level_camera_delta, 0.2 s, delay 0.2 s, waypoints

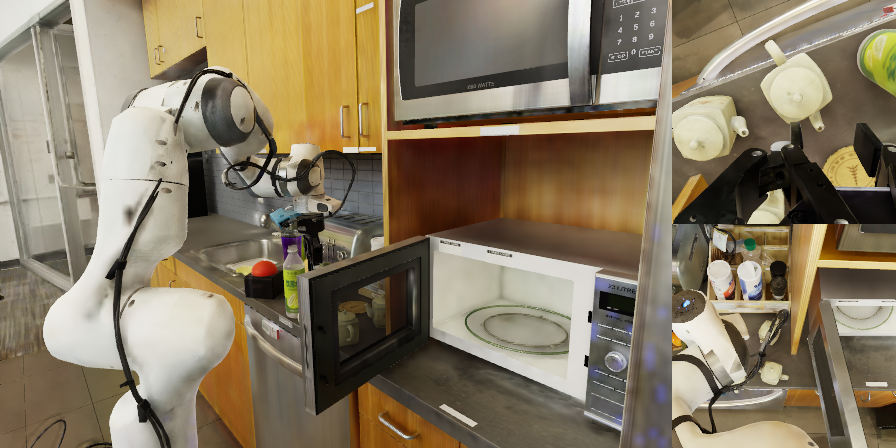R -73 347 1123, 2 100 0, -27 0 96, 43. Camera 504, -1 19 98, 100 4 0

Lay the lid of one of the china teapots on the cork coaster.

R497515482500506500501
